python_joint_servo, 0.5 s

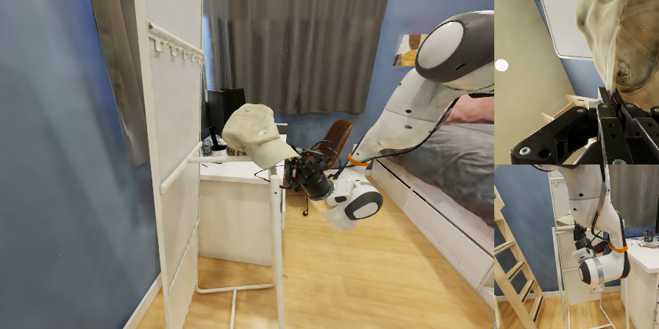R joints -30 51 14 -122 96 47 106, 500 104 313, 16 56 81, 18 79 -58, 5. Camera 101 420 481, 84 -38 -39, -43 -90 -3
arm.servo_j([-0.516, 0.896, 0.250, -2.136, 1.668, 0.816, 1.852])
arm.gripper.move(0.005)

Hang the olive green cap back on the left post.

arm.servo_j([-0.484, 0.732, 0.233, -2.284, 1.441, 0.825, 1.324])
arm.gripper.move(0.000)
